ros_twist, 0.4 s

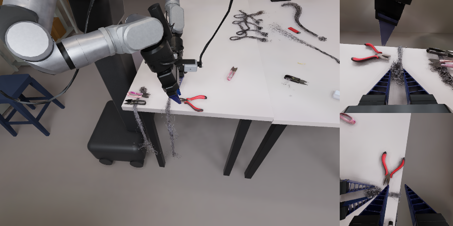R 296 -290 57, 36 3 -93, 12 -99 1, 45. L 254 -205 11, 3 -85 -53, -100 -4 1, 34. Camera 365 -774 552, -15 63 -76, 99 12 -10

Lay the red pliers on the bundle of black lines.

right_twist: {linear: {x: 0.013, y: 0.042, z: -0.015}, angular: {x: -0.01, y: -0.01, z: -0.49}}
right_gripper: {position: 0.046}
left_twist: {linear: {x: -0.001, y: 0.000, z: 0.000}, angular: {x: 0.00, y: 0.00, z: 0.00}}
left_gripper: {position: 0.029}
